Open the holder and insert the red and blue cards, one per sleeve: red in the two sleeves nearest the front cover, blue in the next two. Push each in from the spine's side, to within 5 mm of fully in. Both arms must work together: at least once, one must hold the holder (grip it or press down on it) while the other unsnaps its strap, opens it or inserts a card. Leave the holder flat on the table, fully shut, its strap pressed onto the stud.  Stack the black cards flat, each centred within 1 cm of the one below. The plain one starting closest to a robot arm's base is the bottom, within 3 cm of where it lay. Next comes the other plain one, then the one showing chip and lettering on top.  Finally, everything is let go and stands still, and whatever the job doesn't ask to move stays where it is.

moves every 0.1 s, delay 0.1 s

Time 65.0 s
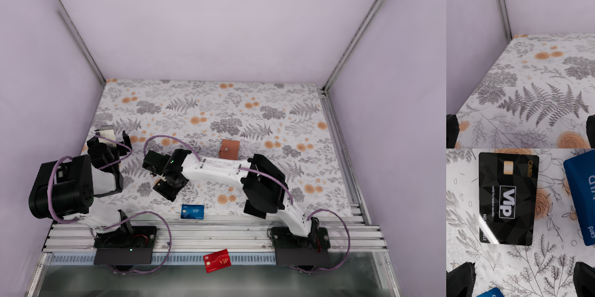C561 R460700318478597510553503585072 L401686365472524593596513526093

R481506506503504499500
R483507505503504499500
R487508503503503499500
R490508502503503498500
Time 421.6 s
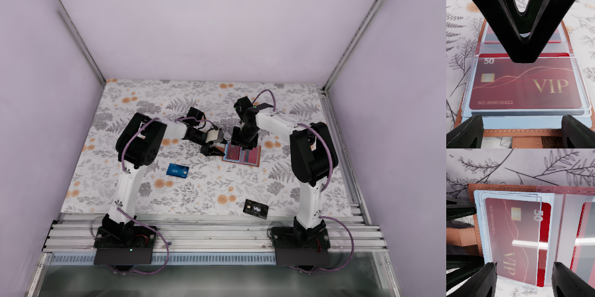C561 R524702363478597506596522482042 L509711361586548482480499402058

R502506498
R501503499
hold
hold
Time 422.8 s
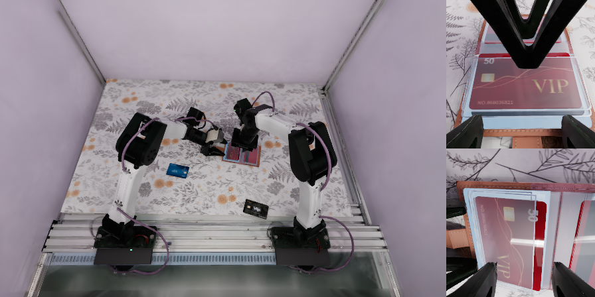C561 R524704363479598505596521482042 L509711361586548482480499402058

hold
R501497500504494501507
R502494500508487503507
R502492500511481504505
R501483503515478506500
R497475508518476508500
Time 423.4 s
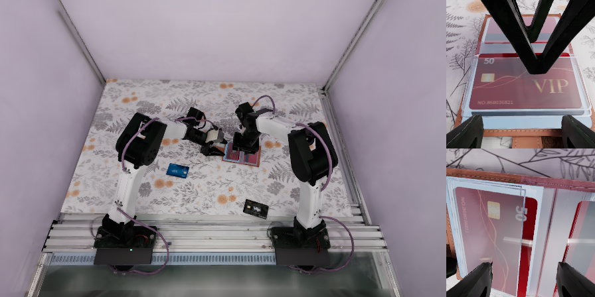C561 R526708361479598504597521492048 L509711361586548482480499402058

R495472509520475509500
R494475508519474510500
R494479506518474510500
R494481505518474510500
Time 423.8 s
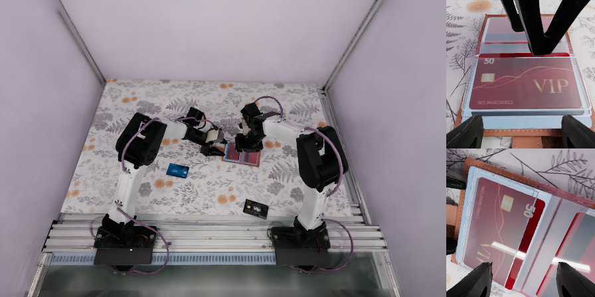C561 R528704361473595512595525517048 L509711361586548482480499402058

R493481506518473510500
R492480506519473511500
R491479507519473511500
R492480506519473511500
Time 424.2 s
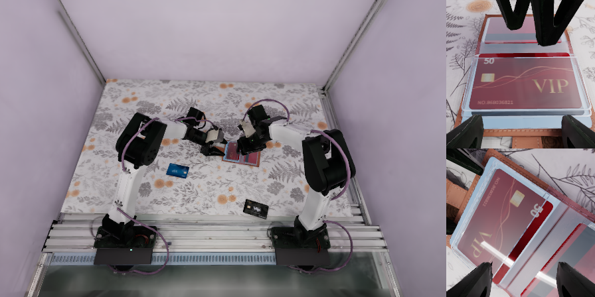C561 R529704361464592516587527541048 L509711361586548482480499402058

R491480505519472511500
R491481505519472511500
R491482504519472512500
R491483504520472512500
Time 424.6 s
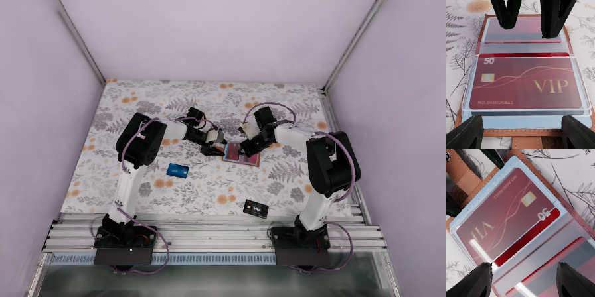C561 R530704361455588517574525562048 L509711361586548482480499402058

R491484503520472512500
R490484503520472512500
R489483503520472512500
R490485503519471512500
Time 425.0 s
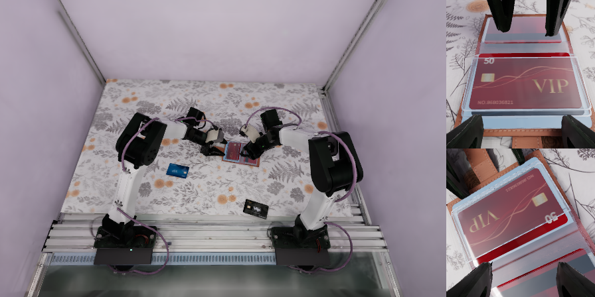C561 R530704361446582517556520581048 L509711361586548482480499402058

R491489501519471512500
R491494499518471511500
R491499498516472511500
R491498496511478509500
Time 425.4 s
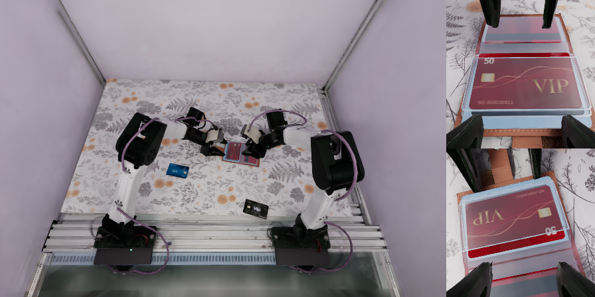C561 R531703362437576515534509594048 L509711361586548482480499402058

R490495497508485508500
R490490498505491507500
R490488499503494507500
R491489499502496506500
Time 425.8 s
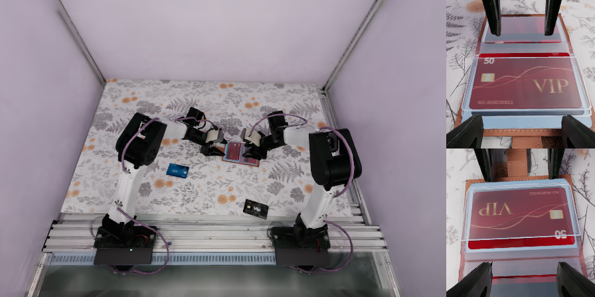C561 R530705361433574512521504598048 L509711361586548482480499402058

R491490499501497506500
R493491500501498505500
R494492501501499504500
R496493501501499503500
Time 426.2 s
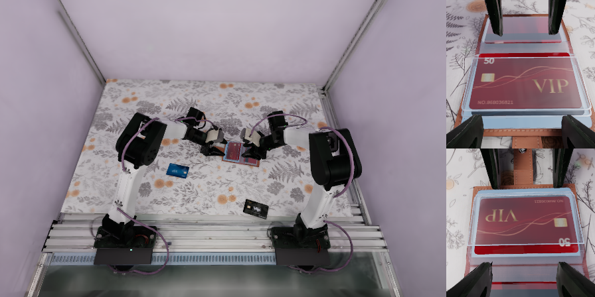C561 R529704360430571510518504598048 L509711361586548482480499402058

R497495502
R499496502
R499497503
R500497503
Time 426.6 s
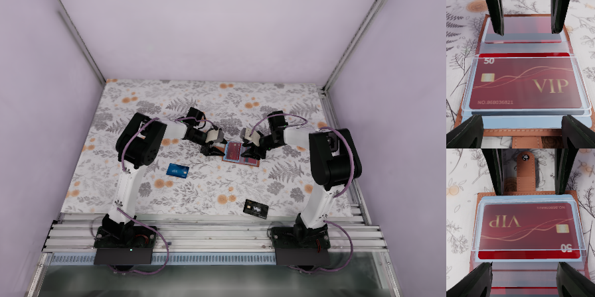C561 R528703360429569509517505598048 L509711361586548482480499402058

R500497503
R500498503
R500498502
hold
hold
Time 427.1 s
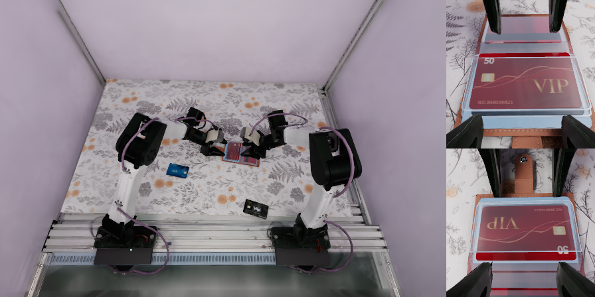C561 R528703361429569510517504598048 L509711361586548482480499402058

hold
L500492499500499501529
L500483499499499501529
L500483500500499502519
L501483501
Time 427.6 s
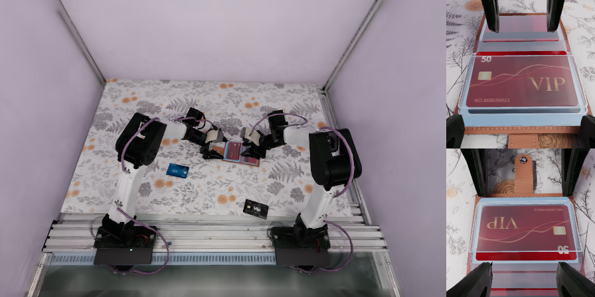C561 R528703361429569510517504598048 L508711361586548482480498402086

L502483502
L502483502
L502483502
L502483502
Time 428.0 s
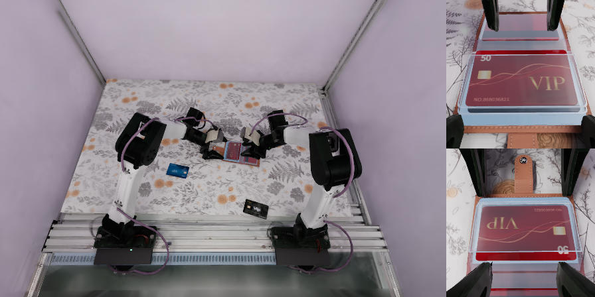C561 R528703361429569510517504598048 L508711361586548482481497402086

L502483502
L502484502
L503485503502501496500
L504485504502502495500
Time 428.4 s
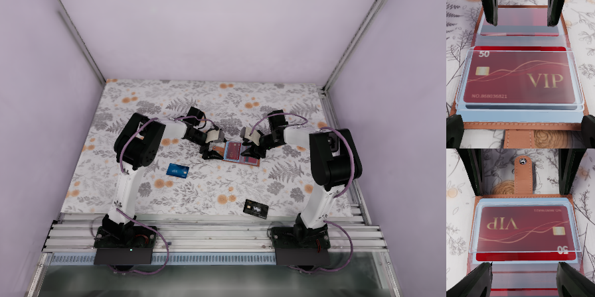C561 R528702361429569510517503598048 L508711360583553483482495402086

L505485504503502494500
L505485504503502494500
L505486504504502494500
L505487504504502494500
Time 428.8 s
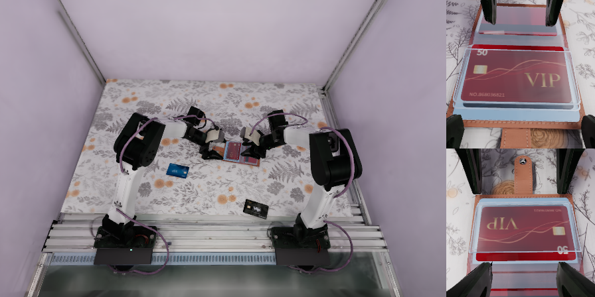C561 R528702361429569510517503598048 L508710360583553482483493402086

L505487504504502494500
L505488504504502495500
L505490505504501496500
L504491505505501497500
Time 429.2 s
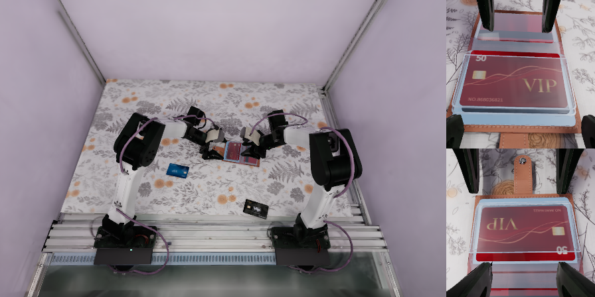C561 R528703361429569510518503598048 L508709359584551481481493402086

L502494504504500498500
L501496503
hold
L499502500
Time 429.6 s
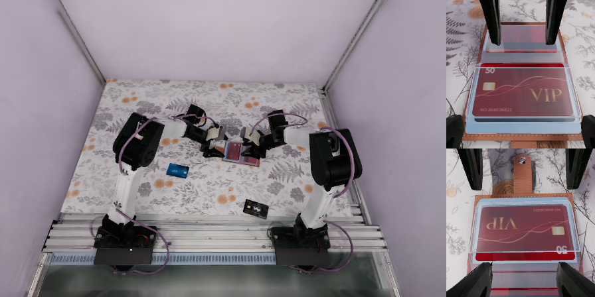C561 R528703361429569510518503598048 L509707361585549482481498402086

L499504499
L499504499
L499504499
L499504499
L499504499
L499503499
L499503499
L499503499
R497503500 L504504498
R493505501 L509504497
R490507502500499500500 L512504498
R489508502 L515504498499498501500
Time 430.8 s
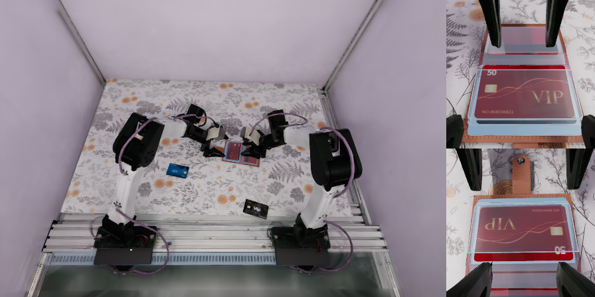C561 R528702361429569511518503598048 L510706361585549482481498402086

R489509501 L513505499
R491510500 L508506501
R494511499 L503507502
R496511498497499499500 L501510502500498502500
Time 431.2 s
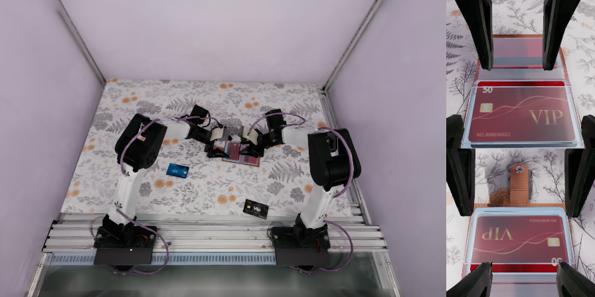C561 R526702362428569512517501599048 L513705360586548482480498402086

R497511498497499499500 L500513501
R497511498497499499500 L500515501
R497511497497499499500 L499518500499498503500
R498507497 L499520499498498503500
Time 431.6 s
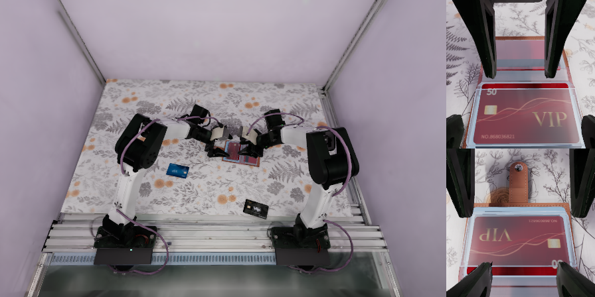C561 R526704362429569511517502599048 L514705360586547483481500402086

R499502499 L499523499498498503500
L498523498497499504500
L498523497497499504500
L498524497497499504500
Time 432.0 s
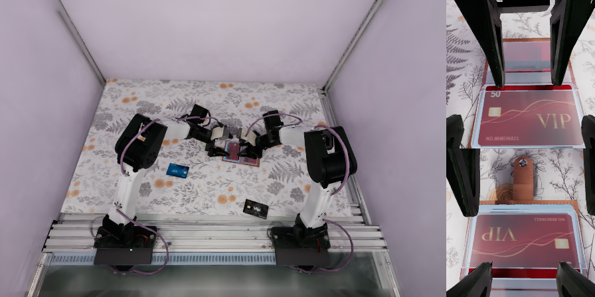C561 R525705362429570509516503599048 L514705361587547484481501402086

L498523497497499504500
L498523497497499504500
L498523497497499504500
L498521497497499504500
L499513498498499503500
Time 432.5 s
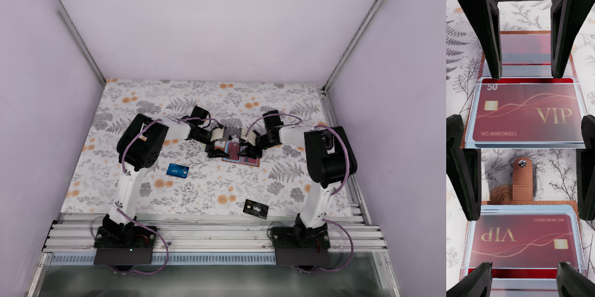C561 R525705362429570509516503599048 L514708361586548483482499402086

L499505498
L499505499
L499505499
L499504499
L499505499
L499504499
L499504499
L499504499
L499504498
L499503498
L499503498
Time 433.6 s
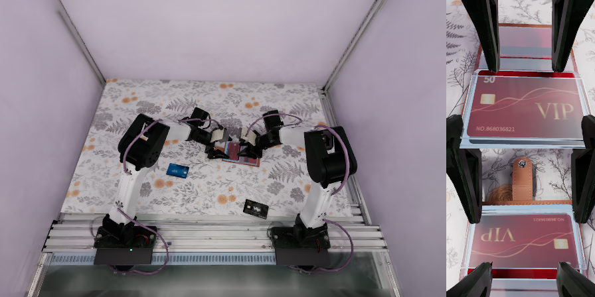C561 R525705362429570509516503599048 L514709361586548483482498402086

L499503498
L499503498
R500501500 L499503498
R500503499 L499503498
R499505499 L499503498
R499506499 L499503498
R499508499 L499503498
R499510499 L499503498
R499510498 L499503498
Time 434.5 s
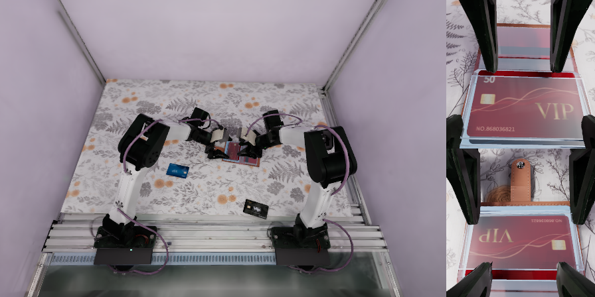C561 R525705362429569510516502599048 L514709361586548483482498402086

R499509497 L499503498
R499507496 L499503498
R499506496 L499503498
R500507496 L499503498
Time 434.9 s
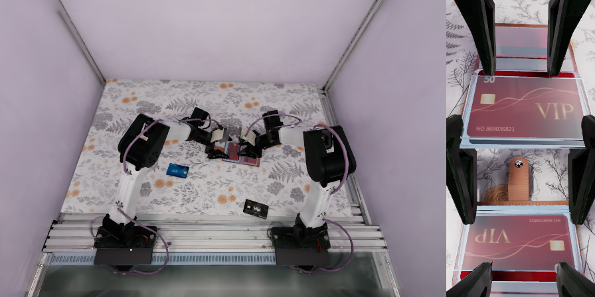C561 R525705363429569511516501599048 L514709361586548483482498402086

R500507495 L499503498
R500506495 L499503498
R500504495 L499504498
R500503495 L499504498
